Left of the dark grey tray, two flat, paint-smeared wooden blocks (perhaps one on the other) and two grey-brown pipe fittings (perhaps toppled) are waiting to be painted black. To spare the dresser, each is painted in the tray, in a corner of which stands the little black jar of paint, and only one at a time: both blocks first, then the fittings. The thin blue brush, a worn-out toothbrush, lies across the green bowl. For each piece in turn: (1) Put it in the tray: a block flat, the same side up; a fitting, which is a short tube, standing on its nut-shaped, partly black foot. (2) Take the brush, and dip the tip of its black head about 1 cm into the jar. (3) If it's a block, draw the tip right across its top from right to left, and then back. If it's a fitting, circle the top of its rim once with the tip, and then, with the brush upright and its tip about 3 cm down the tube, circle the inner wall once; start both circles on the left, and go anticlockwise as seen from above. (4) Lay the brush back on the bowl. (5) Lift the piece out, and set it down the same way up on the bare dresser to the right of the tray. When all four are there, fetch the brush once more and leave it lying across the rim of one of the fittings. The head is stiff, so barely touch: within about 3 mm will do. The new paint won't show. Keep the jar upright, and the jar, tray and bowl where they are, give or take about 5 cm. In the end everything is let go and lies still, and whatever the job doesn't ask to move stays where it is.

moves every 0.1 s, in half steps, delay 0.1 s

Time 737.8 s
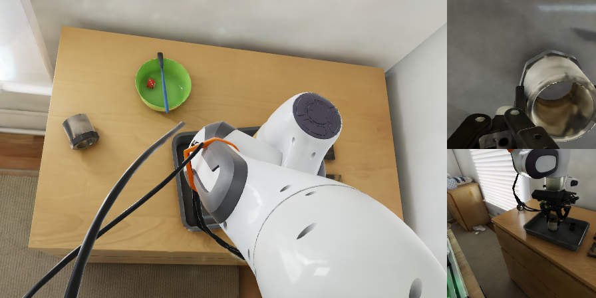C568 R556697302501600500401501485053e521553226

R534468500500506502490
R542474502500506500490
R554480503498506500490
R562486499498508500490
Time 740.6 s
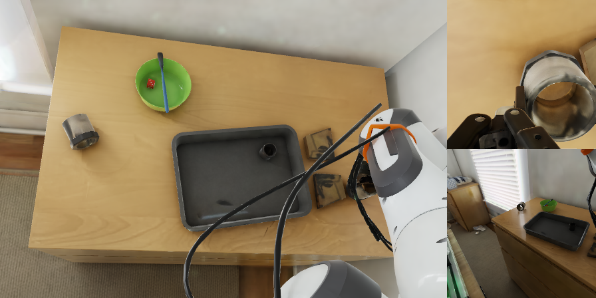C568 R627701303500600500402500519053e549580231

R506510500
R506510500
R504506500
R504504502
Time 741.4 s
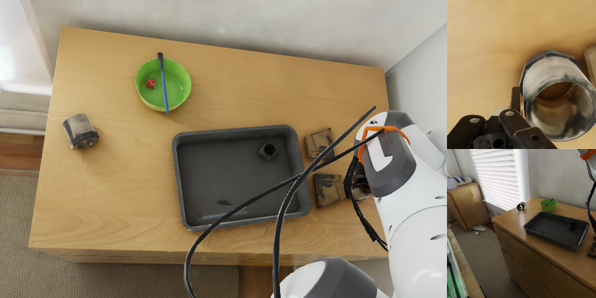C568 R627705303500600500402500519063e550582232

R506498498
hold
hold
hold
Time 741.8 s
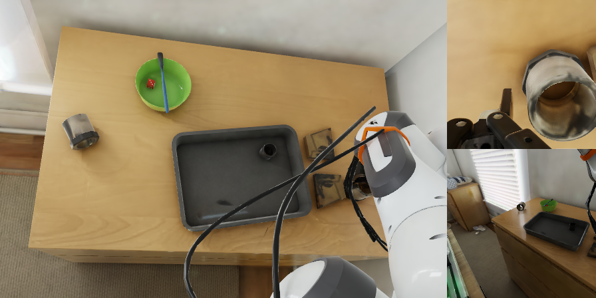C568 R627704303501600500402501519071e550581232

hold
R494476502500502500500
R488454501500504500500
R470448504500512498509
R458464504500518496509
R442490507500522492507
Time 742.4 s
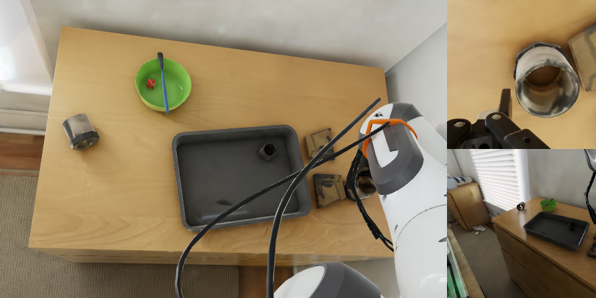C568 R624696304501600500403501525076e546575231

R435496509501526490500
R429496508501528490500
R429496508501530490500
R432498507501530490500
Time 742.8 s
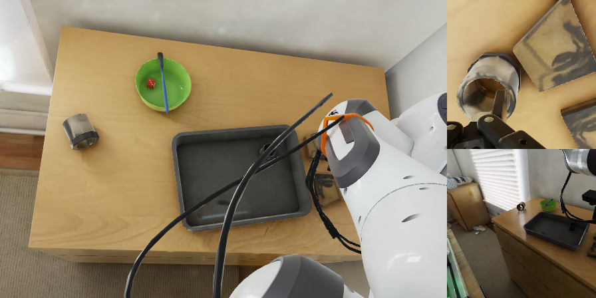C568 R610695306507600500410507544080e537568232

R434498507501528490500
R431496509503528490500
R433496509503530490500
R431498509501528490500
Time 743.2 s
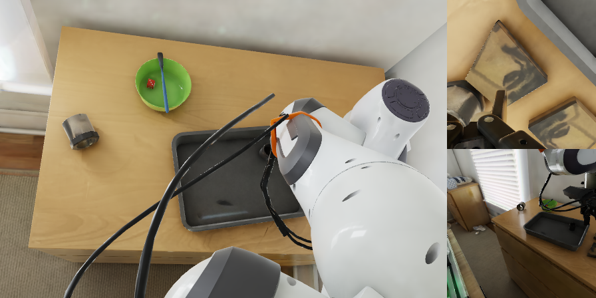C568 R596695308514599499423512562080e527563234

R433498509501528490500
R433496509501530490500
R434496507501530490500
R433496509501528490500
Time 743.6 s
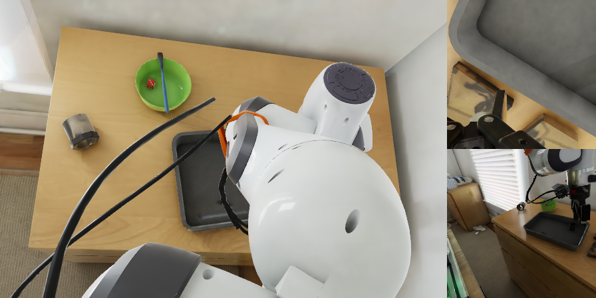C568 R582694311520598496439516577080e516560236

R433496509501528490500
R434496507500530492500
R434496507500530492500
R433494509501528490500
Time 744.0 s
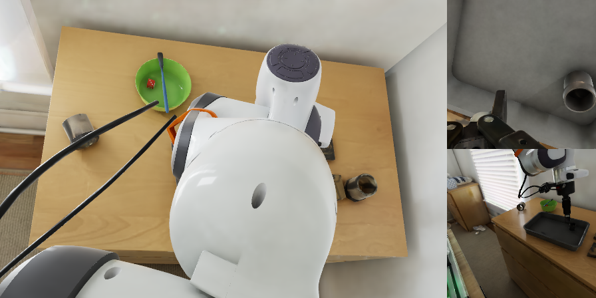C568 R567694313524597492458518589080e506558237

R433494509501528490500
R431496509501530490500
R433496509501530490500
R435496511501528490500
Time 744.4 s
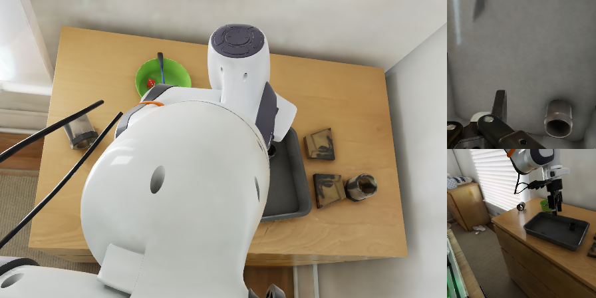C568 R554694315528595488476519595080e498558238

R433498513501528490500
R435498513501530490500
R435498513500530492500
R433498513500530492500
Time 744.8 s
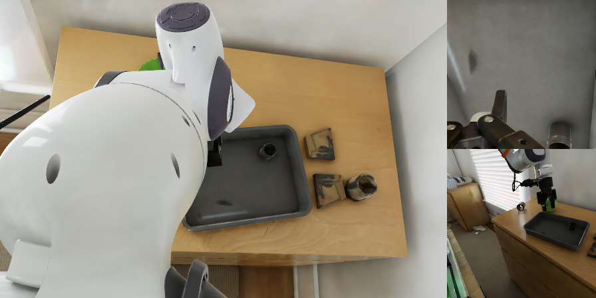C568 R539693317532593482501519598080e489559238

R433498511500528492500
R431498511501528490500
R431498513500530492500
R431496513500530492500
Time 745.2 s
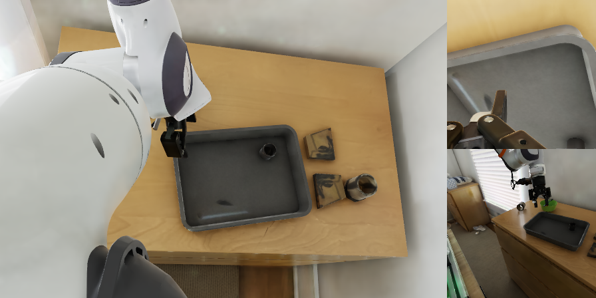C568 R524692319533591476523517596080e482562240

R431496513500530492500
R431498513501530490500
R429500512500528492500
R429500512500528492500
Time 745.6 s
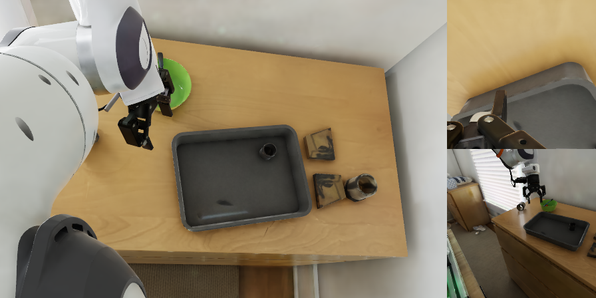C568 R510692321533589470545513589080e476566241

R429498512500530492500
R429496512498530492500
R429498512498530492500
R431498513500530492500
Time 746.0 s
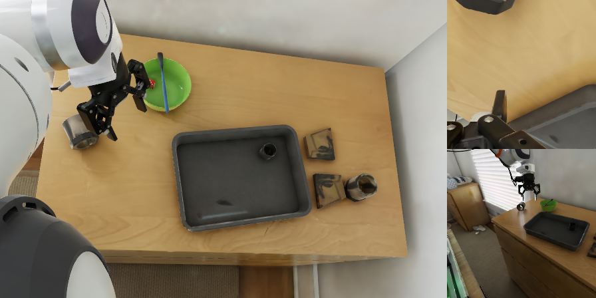C568 R495691323532588463563509577080e471572244

R429498514500528492500
R433498513500526494500
R443500511500522494500
R458500508500518496500
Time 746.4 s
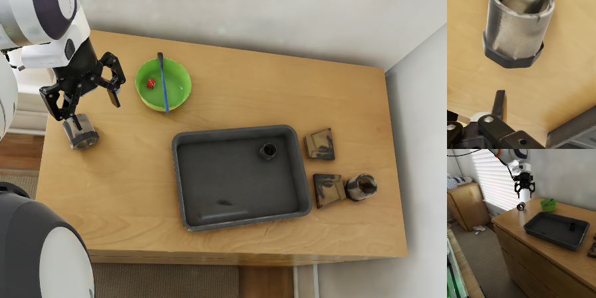C568 R482691326529586458578504563080e468579246

R476498503500510498500
R478498503500508500500
R478500503500510498500
R474500505498510498500e484524505
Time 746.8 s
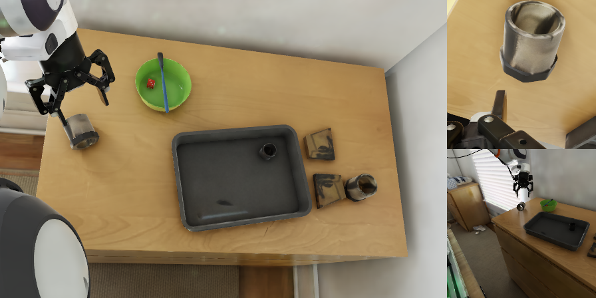C568 R477691327527586457583502556080e466582248

R478502503498508498500e482526503
R484500503
R484498501500506500500
R486498503500508500500
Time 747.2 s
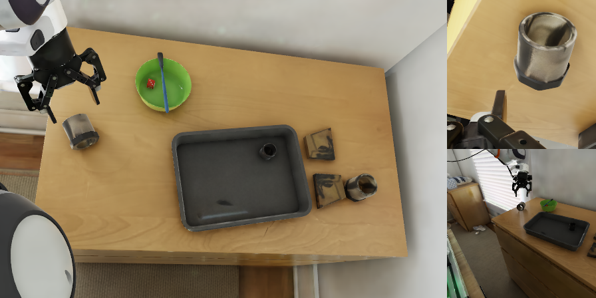C568 R473691327527585455585501552080e464586248

R484500503500506500500
R488502501e484518499
R492500500e484514497
hold
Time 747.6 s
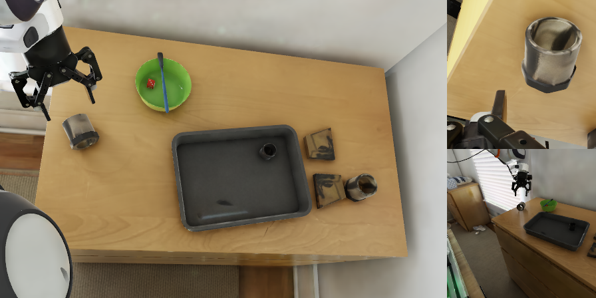C568 R471691328525585455587500549080e463587248

hold
hold
hold
hold
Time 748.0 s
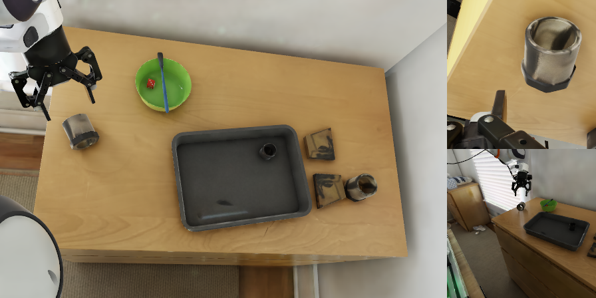C568 R470691328525585455587500549080e462588248

hold
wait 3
R506524496
R510546491
R512558491
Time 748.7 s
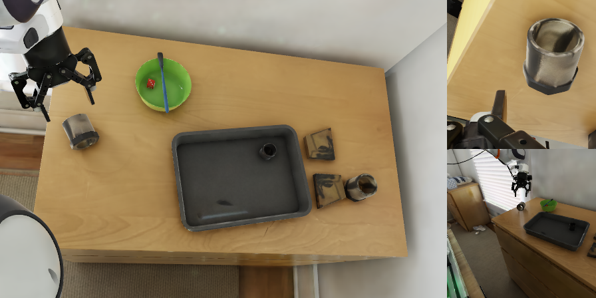C568 R471693327525585454587501549080e462589248

R506546492
R500528496e484518497
R502516496e484516497
R502516496
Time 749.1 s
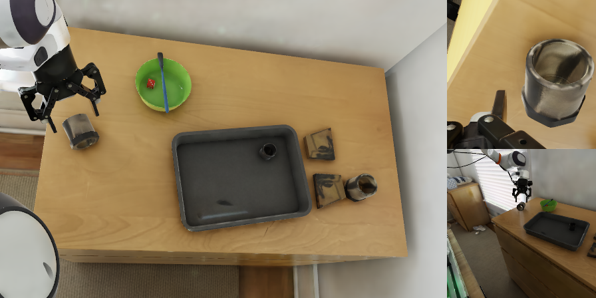C568 R472701326525585454587501549080e461592249

R500516496
R504516498
R504518498
R502516498
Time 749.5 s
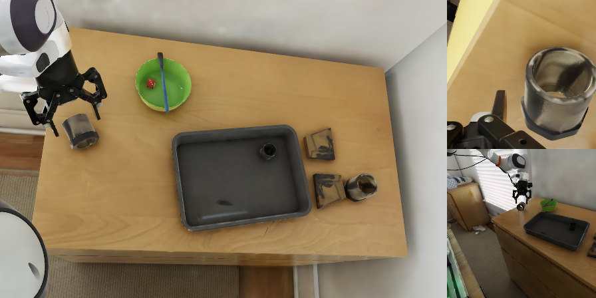C568 R473705325525585454587501549080e459594249

R500514498e488516497
R502514498e486518497
R502508498500500498460
R500502498500500498460
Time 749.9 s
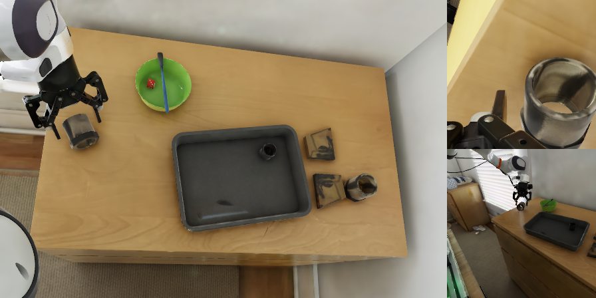C568 R473708325525585454587501549078e457596248

R502498502500500500460
R500498500500500500460
R500498500500500500460
R500500500500500500460
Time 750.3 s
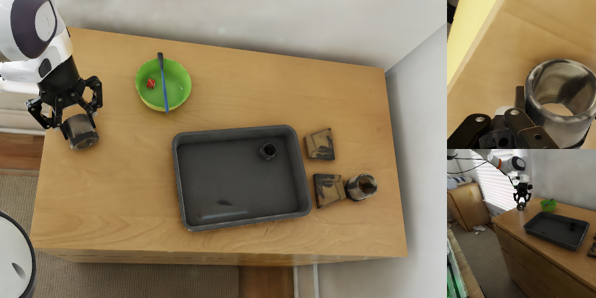C568 R473708325525585454587500549053e457597248

R500500500500500500460
R500470500500500500460
R500440500
R504422496
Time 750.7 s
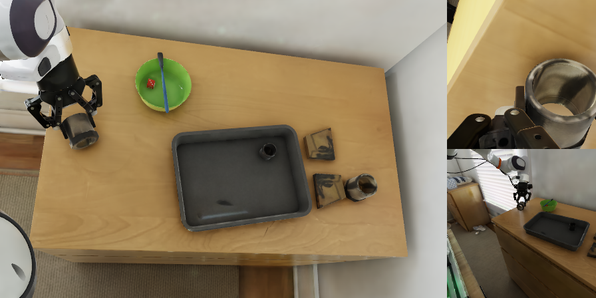C568 R473705325525585454587500549053e457595248

R508432494502498504490
R522456491506494508490
R531462490509492512490
R541470484511490517490
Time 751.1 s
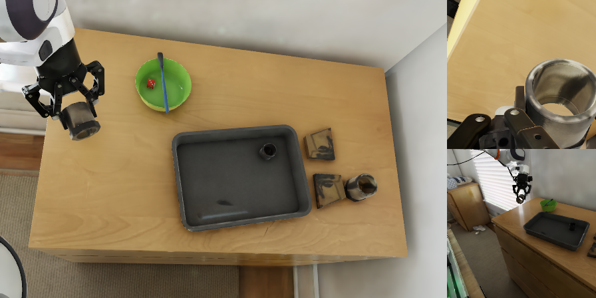C568 R474693325523587456586502550053e457586245

R545478484513488521490
R555494481517486525490
R561498479519484529490
R563502477521482529490
